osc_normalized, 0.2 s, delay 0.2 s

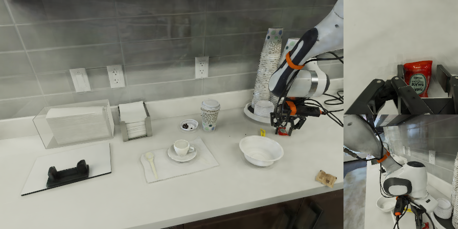R 462 -337 10, 0 0 -100, 84 54 0, 52. Camera 219 508 527, 69 -54 -48, -64 -77 -5

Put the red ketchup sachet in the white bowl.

[0.001, 0.000, 0.004, 0.003, 0.008, 0.002, 0.03]
